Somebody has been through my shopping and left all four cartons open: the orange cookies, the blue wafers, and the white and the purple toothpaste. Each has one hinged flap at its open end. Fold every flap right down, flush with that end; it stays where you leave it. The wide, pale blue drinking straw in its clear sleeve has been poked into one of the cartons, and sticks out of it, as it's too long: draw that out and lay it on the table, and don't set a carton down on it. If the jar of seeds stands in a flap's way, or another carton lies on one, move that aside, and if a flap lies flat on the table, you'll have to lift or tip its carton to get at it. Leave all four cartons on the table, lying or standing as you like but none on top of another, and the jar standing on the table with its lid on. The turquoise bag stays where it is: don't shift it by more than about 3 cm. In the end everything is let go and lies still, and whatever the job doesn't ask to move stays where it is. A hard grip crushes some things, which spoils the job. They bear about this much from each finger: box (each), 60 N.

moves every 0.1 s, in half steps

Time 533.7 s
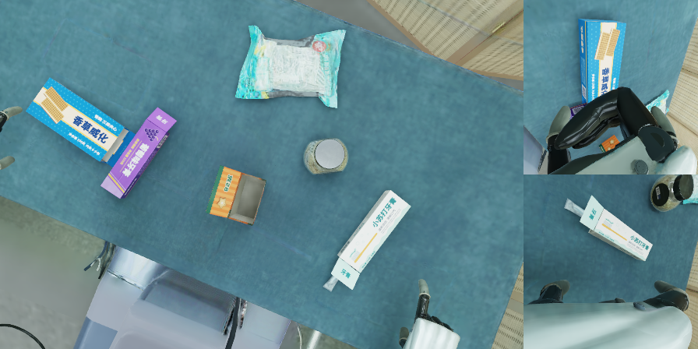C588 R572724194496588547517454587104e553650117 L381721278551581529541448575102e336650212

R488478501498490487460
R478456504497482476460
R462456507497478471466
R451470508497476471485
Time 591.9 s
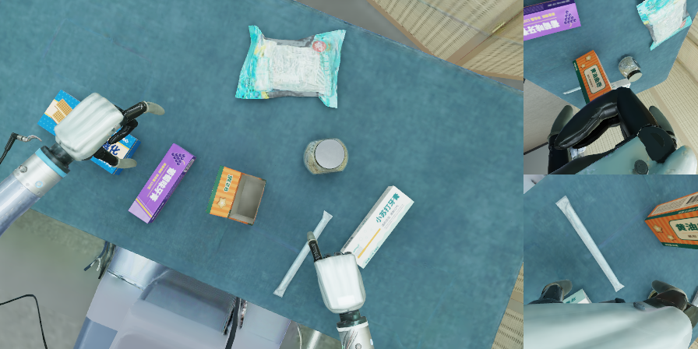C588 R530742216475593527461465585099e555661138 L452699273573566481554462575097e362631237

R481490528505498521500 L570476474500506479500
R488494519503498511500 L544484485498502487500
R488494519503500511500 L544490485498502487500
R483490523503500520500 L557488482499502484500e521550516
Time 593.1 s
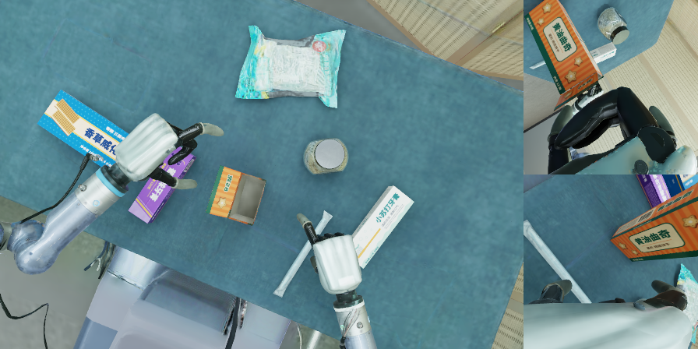C588 R523738225450581530471452583099e553668144 L477695264585546476547452574097e374651243

R495498509501500503500 L515500497
R495498506502500505500 L514498496500502496500
R495498506 L514498496
R495498506501500503500 L514498496500500496500
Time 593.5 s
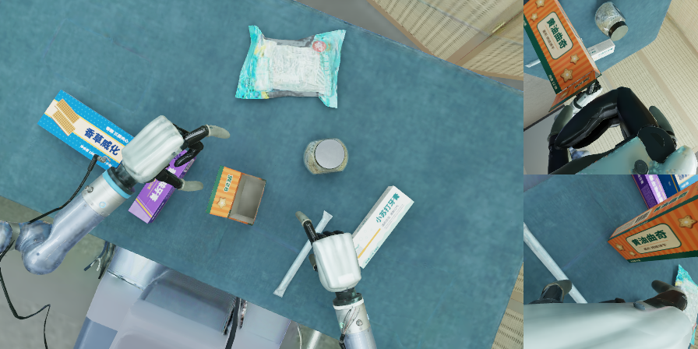C588 R522738226448580531472451583099e553669145 L479695263586545476546451574097e375653244

R495498504 L511498497
R498498504 L504498500
L502498501
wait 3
R473512508501500503500 L502516501
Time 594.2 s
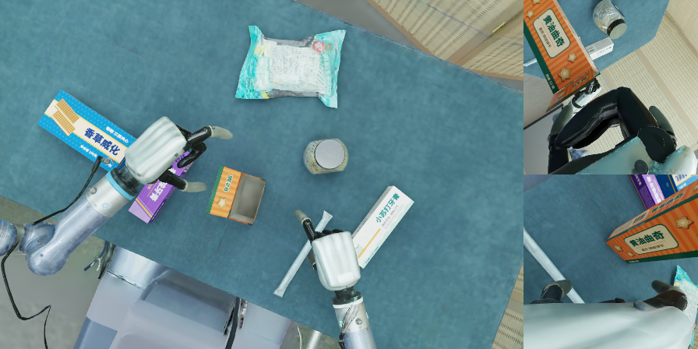C588 R521738227448579531473450582099e552670145 L480695263587543476545450573097e376655244

R447522515 L502534501
R435524516 L500544500
R444520516 L501540498
R454514514 L501538498
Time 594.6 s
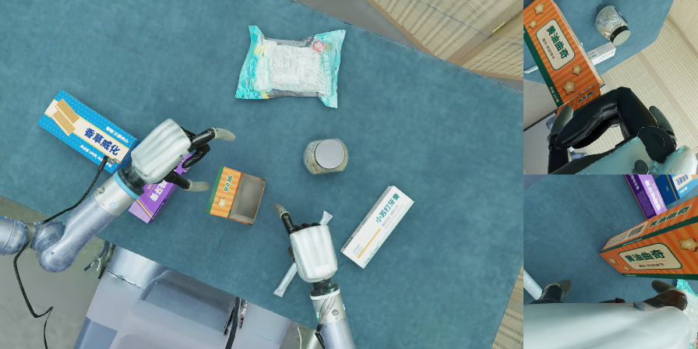C588 R512742230447579531473450582099e550675147 L481702263587543476545449573097e378660243

R458510512 L501536498
R468506510 L508516497
R474504507 L517496493
R485502503 L519482494
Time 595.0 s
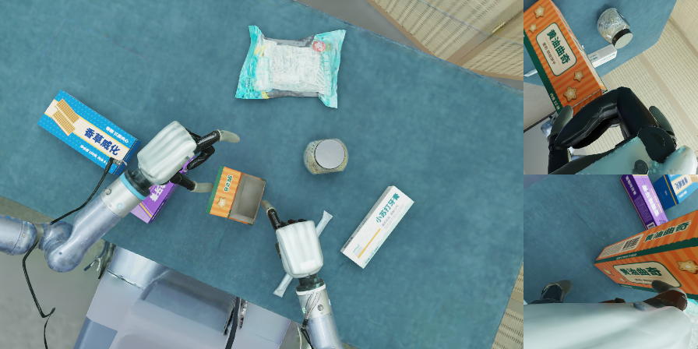C588 R505744232447579531473450582099e548678148 L483705262587544476546450573097e380663243

R495500502 L517478493
L516476495
L518476496
L521480495
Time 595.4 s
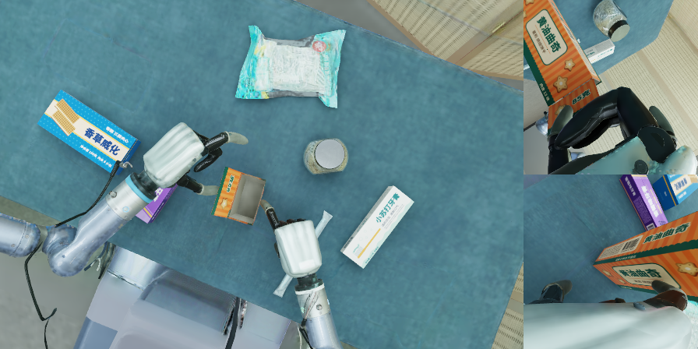C588 R504744232447579531474450582099e548678148 L487700261587544476546450573098e382662244

L523482494
L527488492
L528492490
L528496490
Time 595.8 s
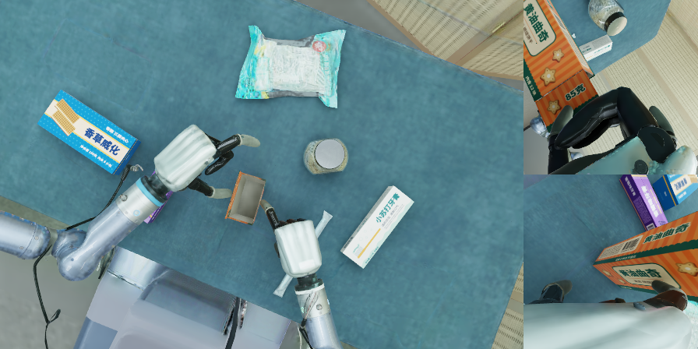C588 R504744232447579531474450582099e548678148 L492698259587544476546450573098e387662244

L529498493
L527506492
L524512492
L522518493
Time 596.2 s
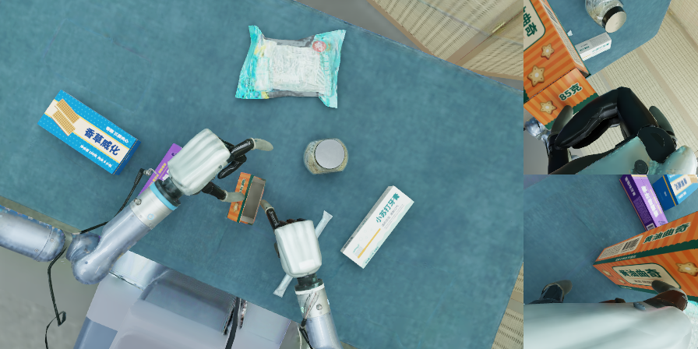C588 R504744232447579531474450582099e548678148 L497699258587543476545450573098e392664244

L519522494
L514524496
L509524496
L507524495
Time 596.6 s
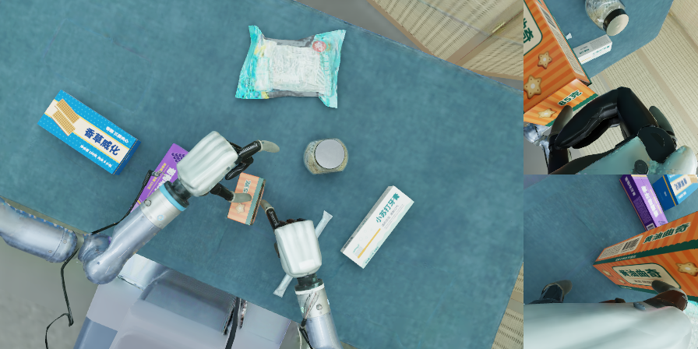C588 R504744232447579531474450582099e548678148 L500704258587543477545449574098e395668242

L508524493
L505520496
L502520496
L499518497
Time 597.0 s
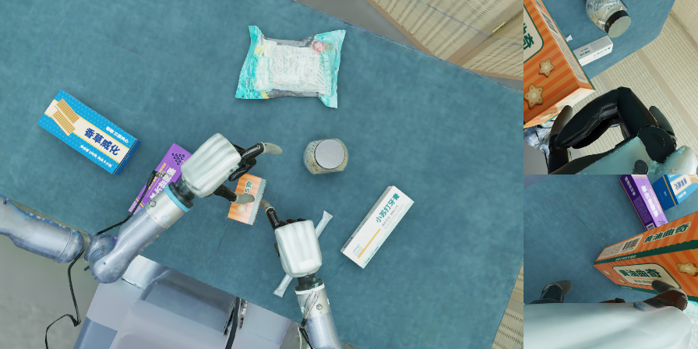C588 R504744232447579531474450582099e548678148 L501706257588542477545449573098e396670242

L497520496
R512494495 L491500495
R525488491 L484478492
R540480489 L474458489
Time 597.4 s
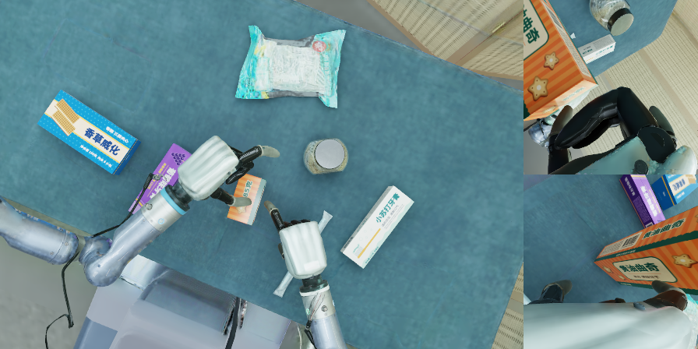C588 R507742231446578531474449582099e549676148 L499704255587544476546450573098e394668242

R543476487 L470448489
R546468486 L461448484
R547462484 L456444481
R550454483 L448440479
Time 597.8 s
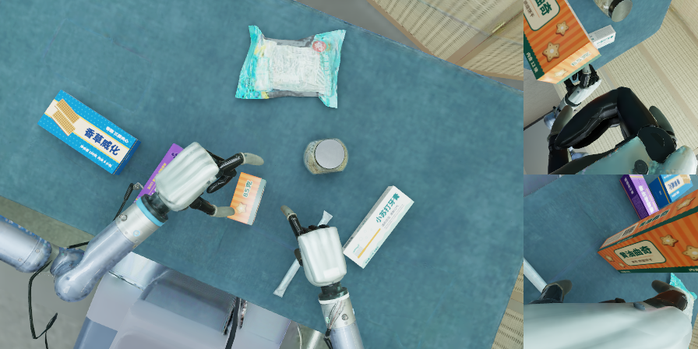C588 R516735229446578531474449582099e553668146 L491692251587543476546450573098e388661244

R552450482 L444438477
R533470488 L465462489
R514492496 L488488501
R499504497 L496504503
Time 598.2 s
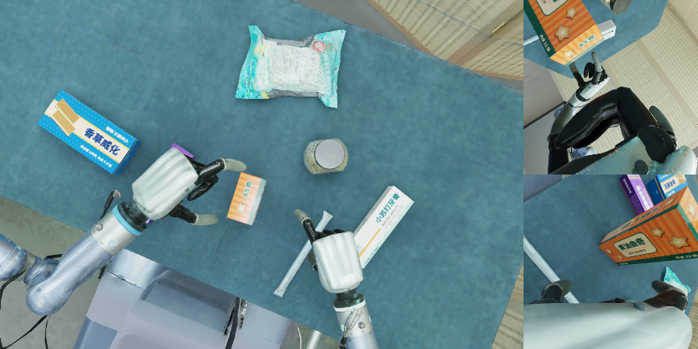C588 R521729228447579531473449582099e555662144 L486686249587543476545450573098e384657245

R502504496
R502504496
R502502496
hold
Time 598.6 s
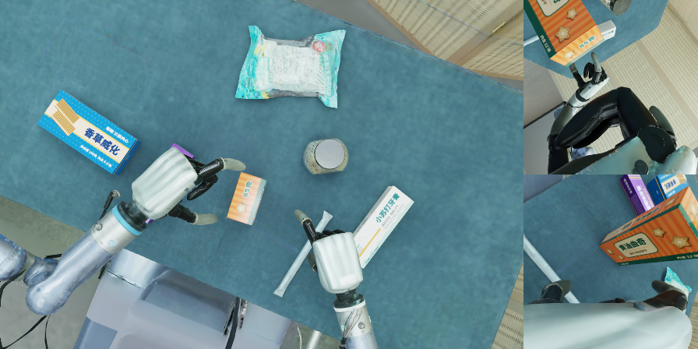C588 R521730227447579531473450582099e555662144 L486686249587543476545450574098e384657245

hold
hold
hold
hold
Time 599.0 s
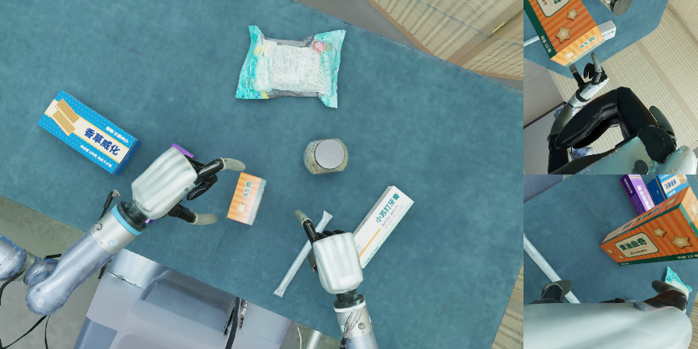C588 R521730227447579531473450582099e555662144 L486686249587543476545450574098e384657245

hold
hold
hold
hold
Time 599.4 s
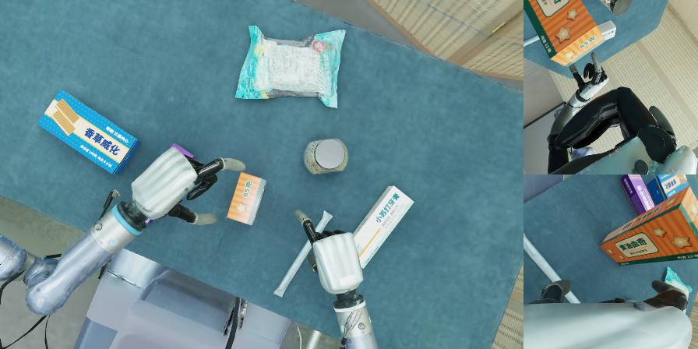C588 R521730227447579531473450582099e555662144 L486686249587543476545450574098e384657245

done
